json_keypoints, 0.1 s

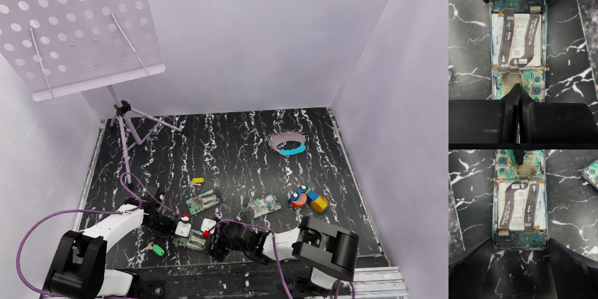R 151 50 20, 24 83 -50, 96 -28 0, 69. L 180 154 25, -18 -66 -73, -96 28 -3, 0. Camera -93 -18 974, 56 0 -83, -4 -100 -3
{"right": {"points": [121.5, -49.8, 79.8, 108.0, 62.5, 19.6, 193.8, 37.1, 19.6]}, "left": {"points": [201.2, 233.2, 113.2, 170.7, 156.9, 25.2, 189.8, 151.2, 25.8]}}

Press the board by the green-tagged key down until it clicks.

{"right": {"points": [121.5, -49.8, 79.8, 111.5, 61.4, 19.6, 190.3, 38.1, 19.6]}, "left": {"points": [202.7, 232.2, 130.8, 179.7, 154.0, 42.2, 198.9, 148.7, 44.1]}}
